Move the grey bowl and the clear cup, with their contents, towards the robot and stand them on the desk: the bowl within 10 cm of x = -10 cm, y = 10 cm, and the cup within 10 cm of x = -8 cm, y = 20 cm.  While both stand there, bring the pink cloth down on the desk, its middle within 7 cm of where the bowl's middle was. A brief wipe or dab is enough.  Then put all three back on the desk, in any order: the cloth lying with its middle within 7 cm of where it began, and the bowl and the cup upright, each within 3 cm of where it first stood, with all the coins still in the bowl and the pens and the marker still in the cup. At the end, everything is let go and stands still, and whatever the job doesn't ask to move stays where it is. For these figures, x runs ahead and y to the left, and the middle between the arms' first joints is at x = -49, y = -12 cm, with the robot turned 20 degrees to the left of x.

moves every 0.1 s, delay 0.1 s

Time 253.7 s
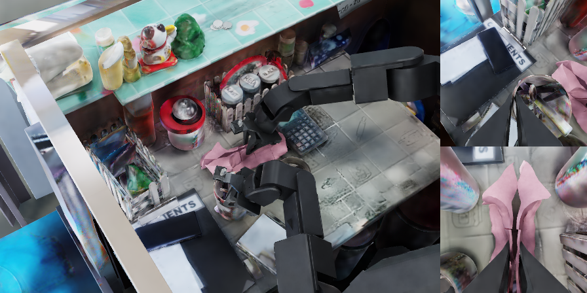C556 R516810456456587478457501590012e609741475 L501796410442581511518500598007e536761336

R493463497499499503490 L500500500500500500494
R502467499499501503490
R513468502500504501490
R515466502499503502490
R522474501499508503490e530512519
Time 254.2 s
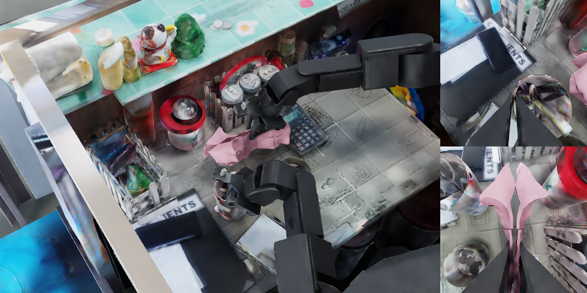C556 R518794458455587481460500592012e615738482 L501796410442581511518500598007e536761337

R528481500499513502490e534520518
R526489495497508502490
R527493499498507502490 L499495501
R529491503499511502490 L499489501
R531492504500510502490 L498486502
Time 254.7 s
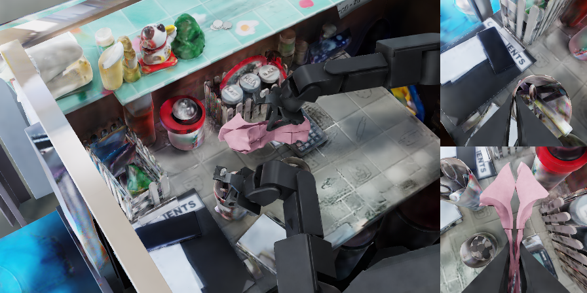C556 R530789461451587490480500598012e628744489 L501796410443582510518500598007e536761337

R532495505500510501490 L485484511
R532493503499512502490 L472482518
R530492503499510502490 L469485518
R530495505499509501490 L471490523
R527494508500511502490 L471495526
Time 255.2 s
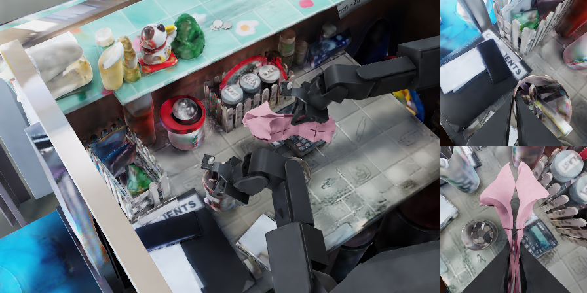C556 R546788465450587501502500600012e642750493 L493791415442581510520502598007e534757342

R529495509500512502490 L468498525
R528497509499511501490 L467496524
R526497509499511501490 L466495523
R524495511500512501490 L467496523
R528497514500513501490 L471499522
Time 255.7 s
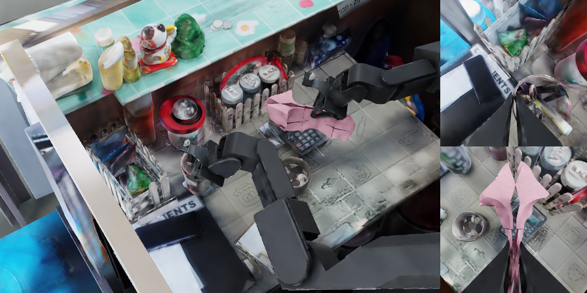C556 R560787470451586513525499597012e652752495 L479791427442581511520501598007e534754354

R531498516500515501490 L474501520
R524499513499511500490 L483502513
R522498512499510501490 L489502507
R525497516500515501490e513491507 L492503507
R523499514500511500490e512488508 L495501507
